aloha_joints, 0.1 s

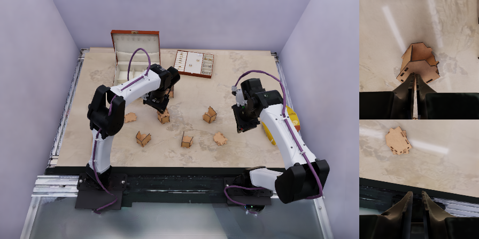R joints 14 69 64 -70 0 -1, 198 -254 158, 23 7 -97, 26 -97 0, 14. L joints -37 118 98 -74 -12 -110, 315 77 76, 5 22 -97, 96 -29 -1, 3. Camera -193 -7 960, 47 0 -88, 3 -100 2
[-0.645, 2.062, 1.703, -1.296, -0.215, -1.922, 0.03, 0.241, 1.204, 1.113, -1.225, -0.004, -0.019, 0.16]

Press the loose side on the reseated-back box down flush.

[-0.643, 2.075, 1.739, -1.349, -0.214, -1.920, 0.03, 0.241, 1.204, 1.113, -1.225, -0.004, -0.019, 0.16]
